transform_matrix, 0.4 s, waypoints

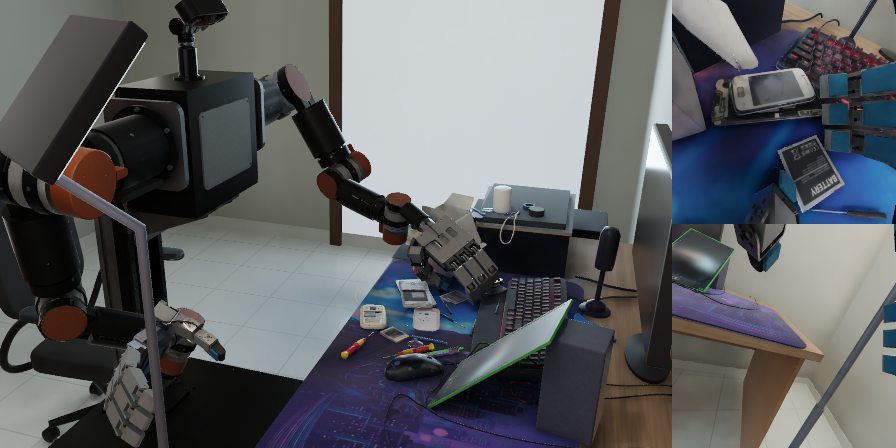R 277 -485 104, 93 0 -36, 12 94 31, 141, tips -102 -34 149, -164 -200 127, -135 -219 125, -105 -237 123. L 613 187 20, 26 46 -85, 95 -29 14, 48, tips -100 61 138, -106 126 140, -76 138 136, -46 147 129. Camera 847 -1352 754, -32 88 -34, 94 34 0
right matrix: -0.336 0.119 0.934 0.277 0.331 0.944 -0.001 -0.485 -0.882 0.309 -0.357 0.104; gripper: 0.141; thumb: -0.102 -0.034 0.149; index: -0.164 -0.200 0.127; middle: -0.135 -0.219 0.125; ring: -0.105 -0.237 0.123
left matrix: 0.176 0.948 0.265 0.613 0.839 -0.285 0.464 0.187 0.516 0.140 -0.845 0.020; gripper: 0.048; thumb: -0.100 0.061 0.138; index: -0.106 0.126 0.140; middle: -0.076 0.138 0.136; ring: -0.046 0.147 0.129

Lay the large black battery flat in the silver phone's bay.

right index: -0.164 -0.201 0.127
left matrix: 0.171 0.946 0.274 0.612 0.838 -0.286 0.464 0.187 0.518 0.151 -0.842 0.019; gripper: 0.042; index: -0.106 0.127 0.140; middle: -0.073 0.131 0.134; ring: -0.043 0.140 0.126
